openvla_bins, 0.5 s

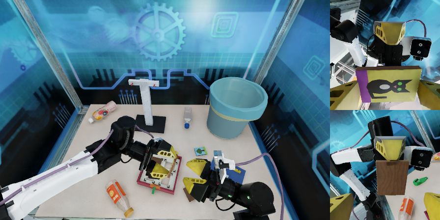R 72 194 490, -93 -34 15, 24 -24 94, 76. L 16 176 505, 93 35 -13, 31 -91 -28, 61. Camera 807, -1 -69 -72

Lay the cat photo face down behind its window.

121 126 130 128 128 127 212 128 128 126 128 129 128 54
